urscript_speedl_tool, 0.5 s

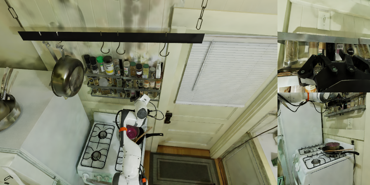R -4 1000 877, -8 46 88, -100 1 -10, 56. Camera 1537, 0 74 67, 100 0 0

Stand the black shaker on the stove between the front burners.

speedl(in_tool([-0.008, 0.001, 0.015, 0.00, 0.00, 0.00]), a=5)
rq_move(91)
